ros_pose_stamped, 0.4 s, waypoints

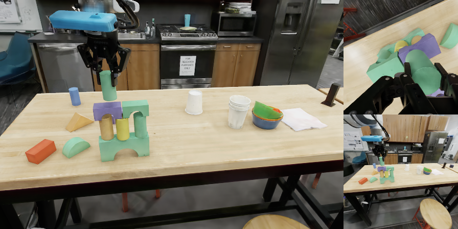R 490 -260 263, 0 0 -100, 18 98 0, 37. Camera -56 -476 487, 87 7 -50, 9 -100 3
pose: {position: {x: 0.4899, y: -0.2601, z: 0.2627}, orientation: {x: -0.090, y: -0.996, z: -0.002, w: 0.001}}
gripper: {position: 0.0370}

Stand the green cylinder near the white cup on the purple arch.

pose: {position: {x: 0.4911, y: -0.2590, z: 0.2553}, orientation: {x: -0.094, y: -0.996, z: -0.010, w: 0.002}}
gripper: {position: 0.0000}
